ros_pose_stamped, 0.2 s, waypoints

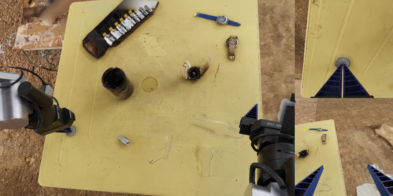R 440 -203 166, 80 16 -57, 18 -98 -2, 103. L 205 352 16, 0 0 -100, 65 -76 0, 5. Camera 209 -135 857, 20 32 -93, 40 -89 -22
right_pose: {position: {x: 0.4398, y: -0.2030, z: 0.1661}, orientation: {x: -0.884, y: -0.075, z: -0.459, w: 0.050}}
right_gripper: {position: 0.1034}
left_pose: {position: {x: 0.2050, y: 0.3524, z: 0.0165}, orientation: {x: 0.938, y: 0.346, z: 0.000, w: 0.000}}
left_gripper: {position: 0.0052}

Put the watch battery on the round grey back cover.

left_pose: {position: {x: 0.2055, y: 0.3525, z: 0.0175}, orientation: {x: 0.939, y: 0.343, z: 0.000, w: 0.000}}
left_gripper: {position: 0.0202}
